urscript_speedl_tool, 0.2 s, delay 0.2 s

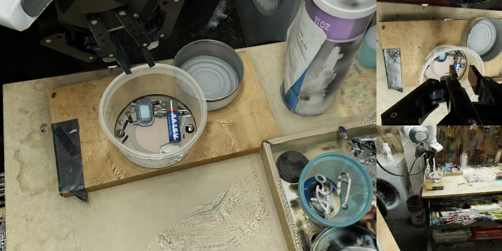R -52 423 294, 20 98 5, 96 -21 21, 22. Camera 562, 0 89 45, 100 0 0

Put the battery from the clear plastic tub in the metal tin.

speedl(in_tool([-0.028, 0.002, 0.001, -0.05, 0.00, 0.12]), a=5)
rq_move(193)
